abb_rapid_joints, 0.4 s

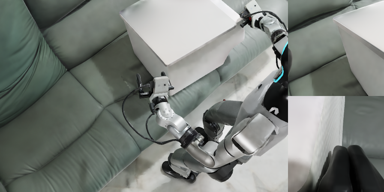R joints -20 -49 -9 73 16 -8 25, 304 -435 722, 81 -27 -52, -21 -96 17, 0. L joints -12 11 -3 6 -3 6 -32, 379 91 858, 81 -57 -17, -59 -78 -20, 77. Camera 47 502 1900, 26 -30 -92, -77 -64 -1
T_ROB_R: MoveAbsJ [-20.2,-48.8,-9.0,72.8,16.0,-8.2,25.3], vmax, fine, tool0;
T_ROB_R: g_MoveTo 0.0;
T_ROB_L: MoveAbsJ [-12.3,11.5,-2.7,6.4,-2.9,6.3,-32.2], vmax, fine, tool0;
T_ROB_L: g_MoveTo 77.2;

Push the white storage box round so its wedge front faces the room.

T_ROB_R: MoveAbsJ [-22.2,-48.4,-9.0,77.2,16.1,-7.5,34.1], vmax, fine, tool0;
T_ROB_L: g_MoveTo 77.9;
